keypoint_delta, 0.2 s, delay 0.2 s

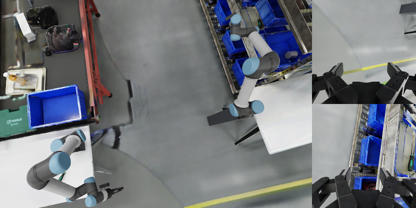R 740 1319 1055, 34 84 43, 81 -49 32, 56. L -323 1480 -432, 52 85 3, 81 -50 30, 85. Camera 1650, 0 98 21, 100 0 0

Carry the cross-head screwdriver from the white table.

R500500500496502499504498501 L364518439487524455458504485
